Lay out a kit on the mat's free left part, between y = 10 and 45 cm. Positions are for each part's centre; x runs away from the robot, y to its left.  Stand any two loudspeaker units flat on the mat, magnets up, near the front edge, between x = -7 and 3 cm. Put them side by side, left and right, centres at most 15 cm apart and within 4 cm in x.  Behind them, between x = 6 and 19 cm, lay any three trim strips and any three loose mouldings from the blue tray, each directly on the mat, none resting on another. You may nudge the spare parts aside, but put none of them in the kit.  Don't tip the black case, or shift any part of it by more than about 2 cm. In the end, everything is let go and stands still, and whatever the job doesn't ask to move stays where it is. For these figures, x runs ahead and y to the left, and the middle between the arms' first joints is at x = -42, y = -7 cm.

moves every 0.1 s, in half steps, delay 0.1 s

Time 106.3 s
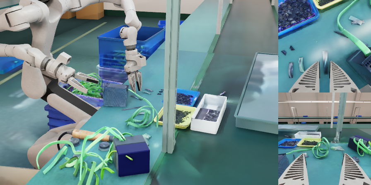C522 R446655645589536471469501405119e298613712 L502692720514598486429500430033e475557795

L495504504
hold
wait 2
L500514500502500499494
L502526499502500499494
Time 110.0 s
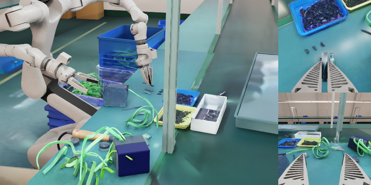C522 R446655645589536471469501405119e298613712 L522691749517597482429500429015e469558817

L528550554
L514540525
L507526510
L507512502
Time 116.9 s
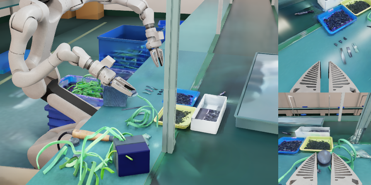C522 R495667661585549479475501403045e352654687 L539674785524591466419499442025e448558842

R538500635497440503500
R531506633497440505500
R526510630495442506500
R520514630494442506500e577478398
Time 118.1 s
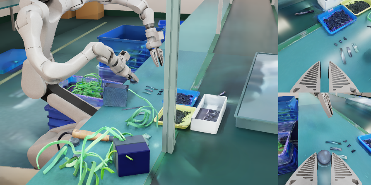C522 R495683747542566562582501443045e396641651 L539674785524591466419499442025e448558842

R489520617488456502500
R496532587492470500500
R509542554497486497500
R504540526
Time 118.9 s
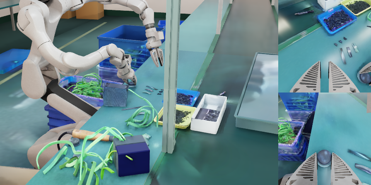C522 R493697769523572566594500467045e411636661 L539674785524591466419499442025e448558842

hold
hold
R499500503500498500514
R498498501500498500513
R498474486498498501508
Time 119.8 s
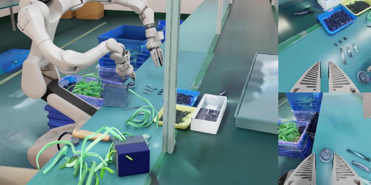C522 R489687761517573566597501474056e413631653 L539674785524591466419499442025e448558842

R494428376496476499500
R491434373496476499500
R489436371495476497500
R485448366495478497500
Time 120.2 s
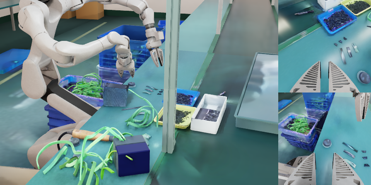C522 R486673738504574567600501493056e414618636 L539674785524591466419499442025e448558842

R479456366495480497500
R472464364493482498500
R470468365495482497500
R466474366496482499500
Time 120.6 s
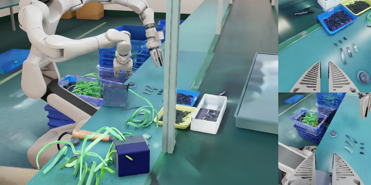C522 R479665712494576564600500509056e408608624 L539674785524591466419499442025e448558842

R460480366496482499500e461402437
R467472362494484495500
R481462359494488489500
R476468365494490489500
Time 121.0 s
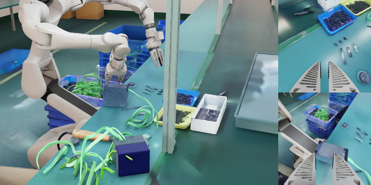C522 R467665686483578560597503523056e400592614 L539674785524591466419499442025e448558842

R473474368495490491500
R472480370493494492500
R477482373492498488500
R468496378493504492500
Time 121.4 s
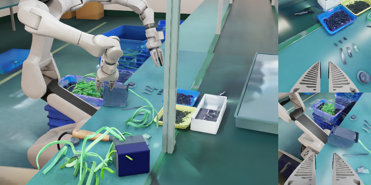C522 R457665659482581556596502529056e392577609 L539674785524591466419499442025e448558842

R461510376492508494500
R462520378492512494500
R458528379492516494500
R452538381491524497500
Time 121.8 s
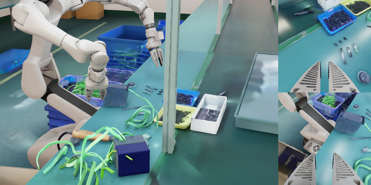C522 R448669634488585552597500523056e381574606 L539674785524591466419499442025e448558842

R451546383489528497500
R454550387489530497500e448510500
R453552389491532497500e458508501
R463544388488530495500
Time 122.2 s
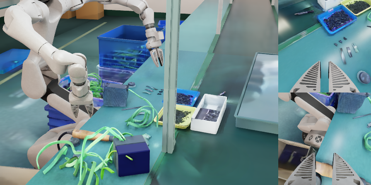C522 R437680611498588547600501503056e370578606 L539674785524591466419499442025e448558842

R459546391489530499500
R462540418492524500500
R469532441494516502500
R484516469498508501500
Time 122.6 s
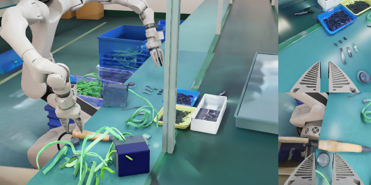C522 R430688592506592540599499485056e366581606 L539674785524591466419499442025e448558842

R495506491
hold
R506498500
R506498500
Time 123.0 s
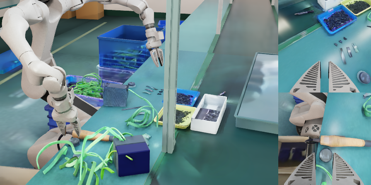C522 R427690589506592539599500483056e366582606 L539674785524591466419499442025e448558842

R506498500
hold
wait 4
R503512501
R504526505
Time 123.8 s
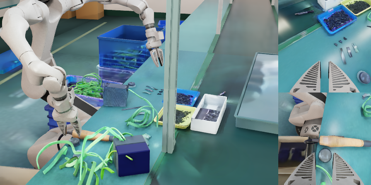C522 R429690589507592539599499483056e366582606 L539674785524591466419499442025e448558842

R500534506
R500534506
R497530505e516498499
R495524506e512494498
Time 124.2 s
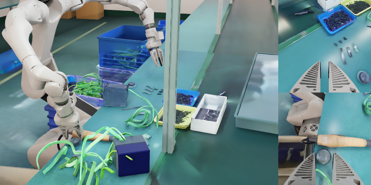C522 R429696590508592539598499483056e369584606 L539674785524591466419499442025e448558842

R501508502
hold
R496502499
hold
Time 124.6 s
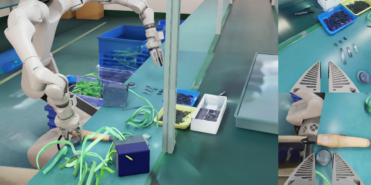C522 R430698591507592539599499483056e370583606 L539674785524591466419499442025e448558842

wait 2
R498500501498500501495
R498500501498500501495
R504498499500500500490
R499500498500500500490
R498500501500500500490
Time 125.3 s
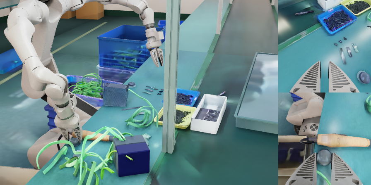C522 R429698591507592539599499483048e370583606 L539674785524591466419499442025e448558842

R498500501500500500495
R499502498500500500495
R500502500500500500495
R500500500500500500505
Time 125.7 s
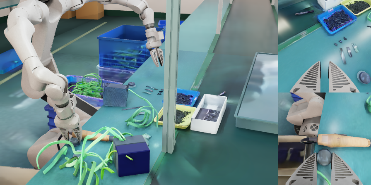C522 R429698591507592539599499483047e370583606 L539674785524591466419499442025e448558842

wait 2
R519480488
R539458477
R557438476
R567426479
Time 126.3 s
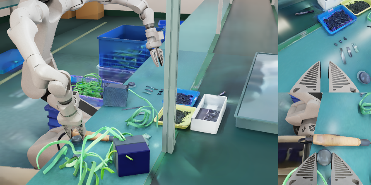C522 R435692588508592539598499482047e374583606 L539674785524591466419499442025e448558842

R571430526503490501500
R568442569504482501500
R574438596504480499500
R573436605504480499500
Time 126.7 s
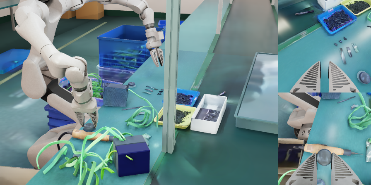C522 R449679595504591541599500490047e383579607 L539674785524591466419499442025e448558842

R577434612505482496500
R571440612506484498500
R563446621508486500500
R554452626508488500500
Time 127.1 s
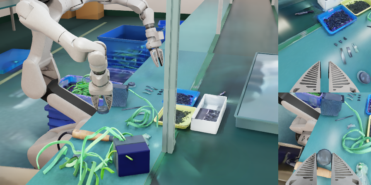C522 R462668618499589545600500501047e388569608 L539674785524591466419499442025e448558842

R543460631508492500500e529452512
R540462634508496500500e528454514
R532466635506496500500
R527470638508498500500
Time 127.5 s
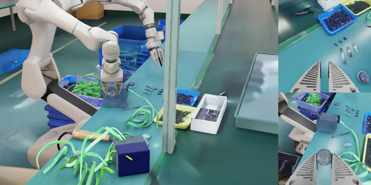C522 R471661645497586551600500506047e394561610 L539674785524591466419499442025e448558842

R519476641511502501500
R515480640511504501500
R511486641509506501500
R509490642506506500500
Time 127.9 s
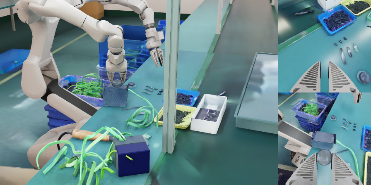C522 R475657674499582557600500503047e399556613 L539674785524591466419499442025e448558842

R507502641504506501500e532506515
R508510640503508501500e541516516
R502534634501512504500
R502544634497512503500
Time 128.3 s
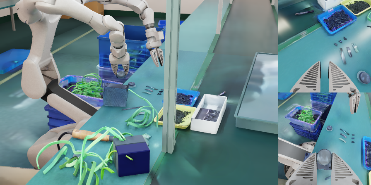C522 R479656702504580559600498496047e406556617 L539674785524591466419499442025e448558842

R503558629491514505500
R504570625487514504500e586530567
R503588616483516505500e591548582
R498602608482518508500
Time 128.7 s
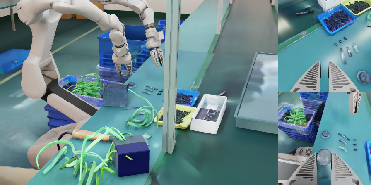C522 R484667728511584553599498483047e422559630 L539674785524591466419499442025e448558842

R501604602480516509500
R505600603479516507500
R503592577485510505500e546582601
R498586553493504504500e523584566
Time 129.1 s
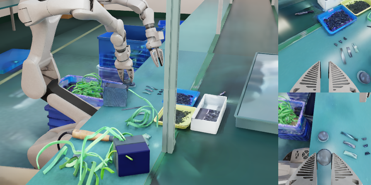C522 R487686748514591539596498471047e437570651 L539674785524591466419499442025e448558842

R497566524
R496540514
R499518504
R499504504
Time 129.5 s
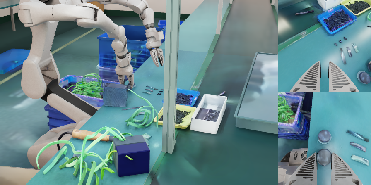C522 R486697752513592537595499469047e440580658 L539674785524591466419499442025e448558842

R501500504
R501500504
R501500504
R501500504
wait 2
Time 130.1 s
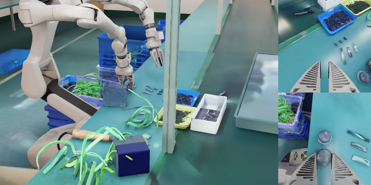C522 R486697752513592537595500469047e440580659 L539674785524591466419499442025e448558842

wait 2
R500500500500500500515
R500500500500500500515
R499470498500500500510
R499442498
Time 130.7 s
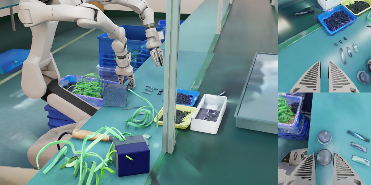C522 R486696752513592537595500469060e439579658 L539674785524591466419499442025e448558842

R495404478
R488386456
R494402454e479448448
R496428461e480470458
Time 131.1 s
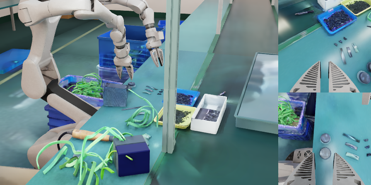C522 R485679748512592538595500469061e438569652 L539674785524591466419499442025e448558842

R493468473
R499486490
R497494499
R497496499
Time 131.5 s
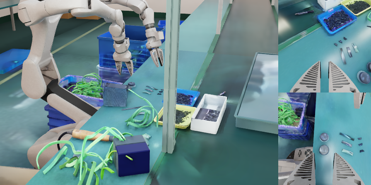C522 R484673744513592537595499469061e436566648 L539674785524591466419499442025e448558842

R497496499
R498496501
hold
hold
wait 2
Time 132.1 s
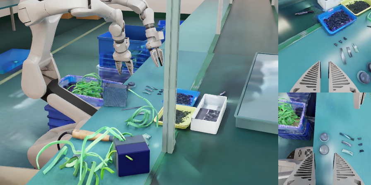C522 R484672744513592537595499469061e436565648 L539674785524591466419499442025e448558842

hold
hold
hold
hold
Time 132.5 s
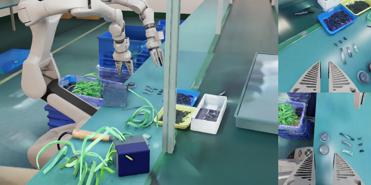C522 R484672744513592537595499469061e436565648 L539674785524591466419499442025e448558842

hold
hold
hold
hold
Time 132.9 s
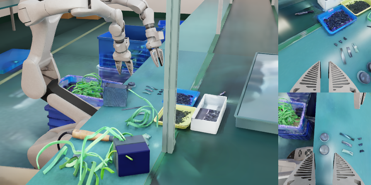C522 R484672744513592537595499469061e436565648 L539674785524591466419499442025e448558842

hold
hold
hold
hold
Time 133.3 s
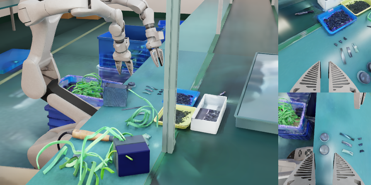C522 R484672744513592537595499469061e436565648 L539674785524591466419499442025e448558842

done
